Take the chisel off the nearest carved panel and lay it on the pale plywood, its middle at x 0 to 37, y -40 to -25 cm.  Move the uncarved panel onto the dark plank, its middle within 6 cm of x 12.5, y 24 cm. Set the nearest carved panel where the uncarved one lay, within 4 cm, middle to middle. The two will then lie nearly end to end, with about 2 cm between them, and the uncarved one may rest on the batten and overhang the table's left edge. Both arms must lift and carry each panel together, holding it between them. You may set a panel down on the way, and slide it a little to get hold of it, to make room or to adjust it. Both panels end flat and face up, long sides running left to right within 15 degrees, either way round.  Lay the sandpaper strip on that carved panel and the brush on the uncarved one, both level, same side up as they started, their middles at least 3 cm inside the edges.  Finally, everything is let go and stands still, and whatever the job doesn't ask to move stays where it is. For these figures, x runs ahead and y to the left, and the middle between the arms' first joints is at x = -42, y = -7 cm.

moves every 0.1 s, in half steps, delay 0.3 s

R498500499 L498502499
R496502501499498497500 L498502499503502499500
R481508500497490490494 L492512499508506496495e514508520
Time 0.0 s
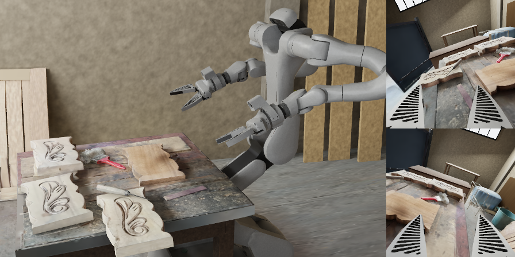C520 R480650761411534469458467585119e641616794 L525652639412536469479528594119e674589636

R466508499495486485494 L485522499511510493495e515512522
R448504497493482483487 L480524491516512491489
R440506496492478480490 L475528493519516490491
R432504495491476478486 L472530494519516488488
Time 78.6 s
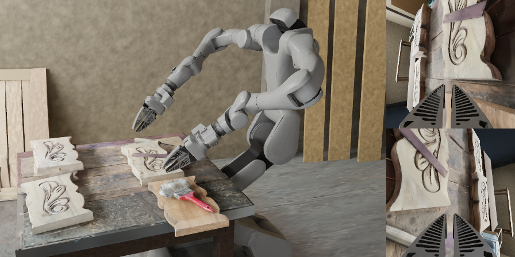C520 R435676744443568454434429477031e537602847 L472682656423564501562575522033e583581606

R478438509499496478540 L485430465510502482540
R470430506498496482538 L484434467510502484537
R478450503498498489530e470540464 L489454477507500492528
R480464497499500497516e482536473 L491474484503500497514
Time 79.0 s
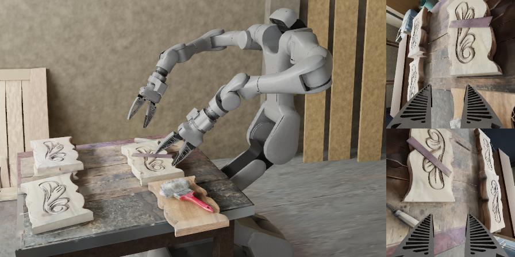C520 R436671749459580456422444472083e534604844 L471671652432573508573564526085e590570604

R496494494498500499506 L498492493501500498505
R494498498 L496496494
R495498502
R495498502
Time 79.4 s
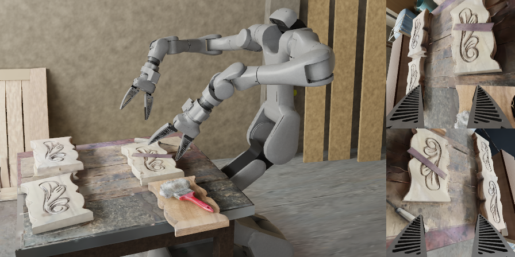C520 R433663749466582454418450471119e529609839 L470663648437577512577558527119e593565604

R496498501
R496498501
R496498501
R497498501
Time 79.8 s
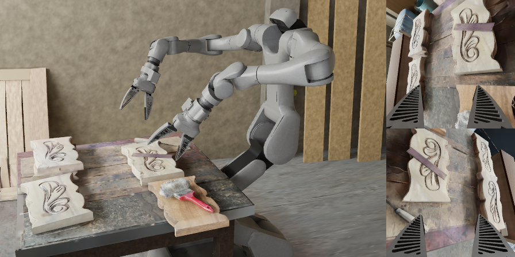C520 R433663750465582454418450471119e529609839 L470663648437577512577558527119e593565604

hold
hold
hold
hold
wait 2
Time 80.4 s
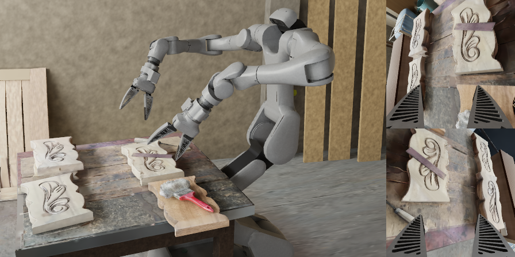C520 R433663750465582454419449472119e529609839 L469663648437577512576559527119e593565604

hold
hold
hold
hold
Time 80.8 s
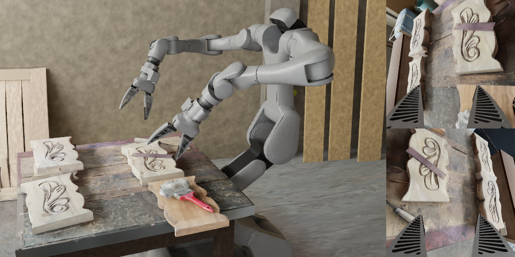C520 R432662750465582454419449472119e529609839 L469663648437577512576558527119e593565604

hold
hold
hold
hold
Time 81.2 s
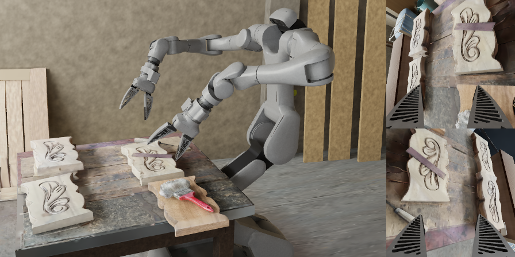C520 R433662750465582454419449472119e529609839 L469663648437577512576558527119e593565604

done
